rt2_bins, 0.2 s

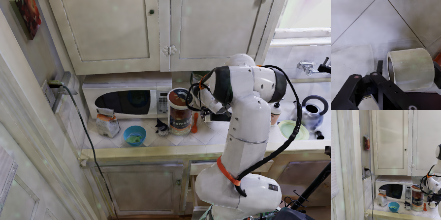R 392 -432 28, 32 -4 -95, 63 75 18, 71. Camera -80 400 1077, 48 -49 -73, -71 -70 0

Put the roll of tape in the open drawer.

0 128 128 128 128 128 128 50
